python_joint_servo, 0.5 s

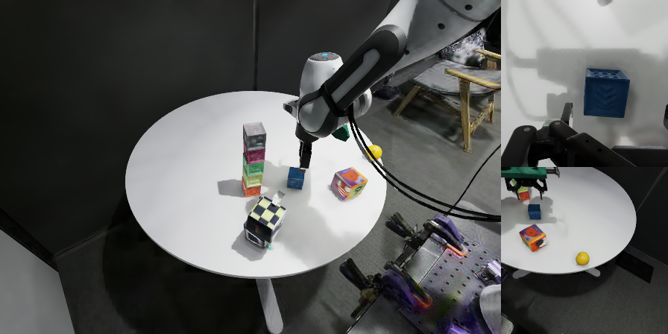R joints -2 36 -1 -117 -1 153 -45, 586 -23 109, 0 -1 -100, -68 73 -1, 88. Camera 228 486 687, 55 -45 -71, -62 -78 1
arm.servo_j([-0.029, 0.633, -0.011, -2.046, -0.009, 2.667, -0.780])
arm.gripper.move(0.088)

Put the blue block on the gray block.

arm.servo_j([-0.033, 0.703, -0.007, -2.002, 0.016, 2.696, -0.746])
